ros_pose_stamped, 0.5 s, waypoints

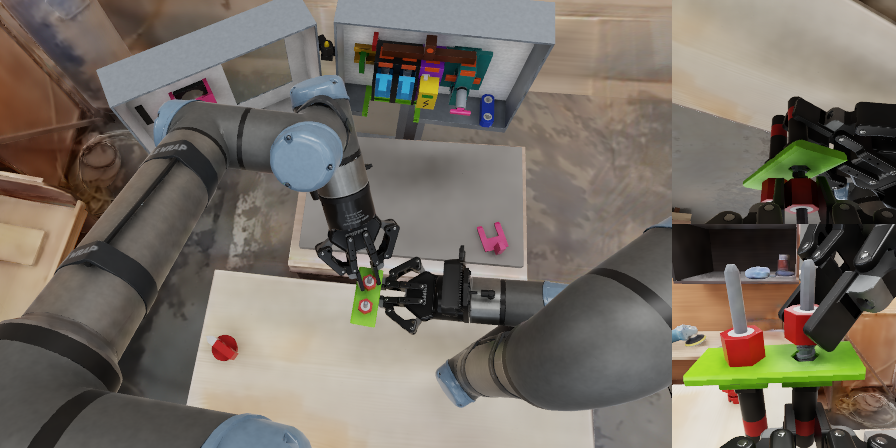R 429 55 945, 9 97 -24, 100 -9 1, 16. L 434 62 1016, -63 -26 -73, 38 -92 0, 25. Camera 247 80 1769, 35 5 -94, 5 -100 -3
right_pose: {position: {x: 0.4289, y: 0.0546, z: 0.9454}, orientation: {x: -0.578, y: -0.534, z: -0.457, w: 0.414}}
right_gripper: {position: 0.0161}
left_pose: {position: {x: 0.4339, y: 0.0617, z: 1.0159}, orientation: {x: 0.912, y: 0.182, z: -0.360, w: 0.070}}
left_gripper: {position: 0.0249}

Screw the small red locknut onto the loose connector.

right_pose: {position: {x: 0.4289, y: 0.0546, z: 0.9455}, orientation: {x: -0.578, y: -0.534, z: -0.457, w: 0.414}}
right_gripper: {position: 0.0000}
left_pose: {position: {x: 0.4342, y: 0.0617, z: 1.0130}, orientation: {x: 0.912, y: 0.182, z: -0.360, w: 0.070}}
left_gripper: {position: 0.0000}
